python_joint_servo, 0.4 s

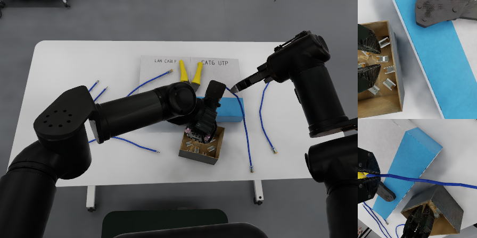R joints -60 -25 36 -52 -171 -62 -90, 554 -216 138, -3 61 -79, -62 61 49, 4. L joints -72 2 -92 -65 133 43 63, 425 -104 39, 15 -7 -99, -41 -91 0, 20. Camera 131 20 862, 40 -7 -92, -2 -100 6
right.servo_j([-1.055, -0.435, 0.631, -0.904, -2.980, -1.090, -1.568])
right.gripper.move(0.004)
left.servo_j([-1.249, 0.039, -1.614, -1.131, 2.314, 0.756, 1.091])
left.gripper.move(0.020)

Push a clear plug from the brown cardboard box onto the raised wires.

right.gripper.move(0.000)
left.servo_j([-1.224, 0.009, -1.633, -1.062, 2.260, 0.761, 1.028])
left.gripper.move(0.000)
